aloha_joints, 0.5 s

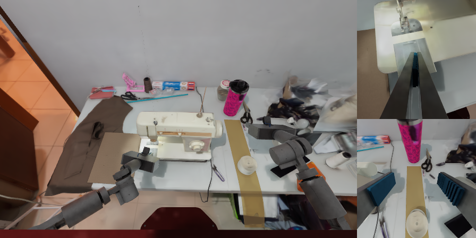R joints 113 -89 72 78 -7 -54 -157, 507 -363 230, 72 1 -69, -2 -100 -3, 74. L joints -89 -94 139 -70 34 44 -52, 422 145 85, 58 -17 -79, -27 -96 1, 0. Torso joints 360. Base. Camera 59 1 889, 59 0 -81, 0 -100 0
[-1.545, -1.647, 2.434, -1.223, 0.589, 0.772, -0.903, 0.00, 1.965, -1.546, 1.255, 1.354, -0.119, -0.951, -2.734, 1.00, 0.360, 0.000, 0.000, 0.000]

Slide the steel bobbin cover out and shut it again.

[-1.563, -1.653, 2.431, -1.202, 0.578, 0.765, -0.900, 0.00, 1.965, -1.546, 1.255, 1.354, -0.119, -0.951, -2.734, 1.00, 0.360, 0.000, 0.000, 0.000]
